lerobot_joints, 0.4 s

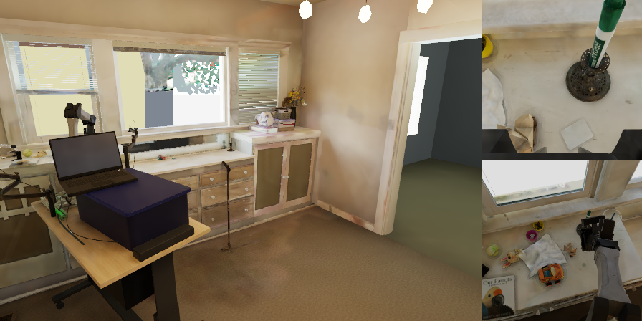R joints -42 104 75 -26 -20 -18, 352 -254 90, 64 -11 -76, -27 -96 -9, 38. Camera -2247 705 617, 64 -72 -27, -75 -67 0
{"j1.pos": -42.0, "j2.pos": 103.9, "j3.pos": 75.0, "j4.pos": -25.6, "j5.pos": -20.5, "j6.pos": -18.1, "grip.pos": 51}

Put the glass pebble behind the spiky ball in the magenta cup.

{"j1.pos": -37.2, "j2.pos": 108.4, "j3.pos": 84.1, "j4.pos": -50.4, "j5.pos": -0.7, "j6.pos": -1.3, "grip.pos": 51}
